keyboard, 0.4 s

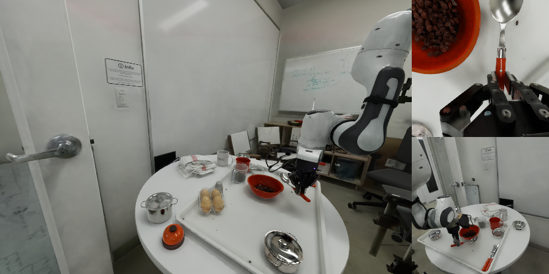R 412 366 533, -2 100 0, 99 2 11, 14. Camera 436, 1 24 97, 100 -2 0

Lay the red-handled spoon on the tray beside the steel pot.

> r1 x14
